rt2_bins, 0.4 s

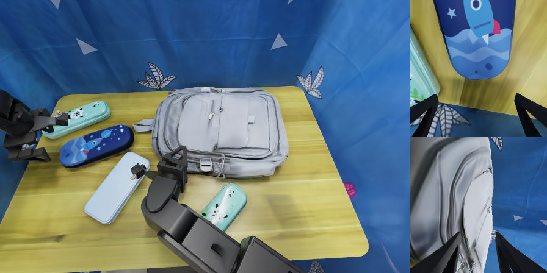R 434 93 81, 92 -24 -30, 29 -7 95, 43. L 459 486 92, -1 4 -100, -95 -32 0, 99. Base. Camera 217 24 558, 50 1 -87, 1 -100 -1

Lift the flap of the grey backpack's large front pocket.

0 132 127 125 128 122 125 144 124 137 98 124 123 143 0 128 128 128
